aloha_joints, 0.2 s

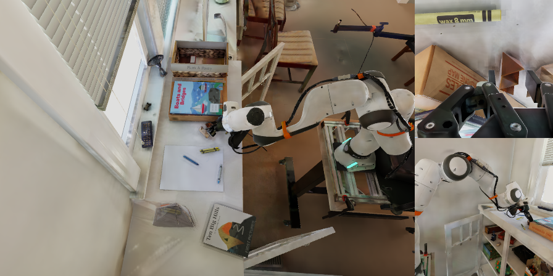R joints 16 28 -14 -95 -28 148 57, 790 14 18, 49 -30 -82, 53 85 0, 41. Camera 763 595 1024, 4 -46 -89, -100 -9 1
[0.288, 0.485, -0.249, -1.655, -0.485, 2.591, 0.994, 0.47]

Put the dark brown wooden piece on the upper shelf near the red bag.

[0.292, 0.478, -0.252, -1.665, -0.486, 2.592, 0.997, 0.47]
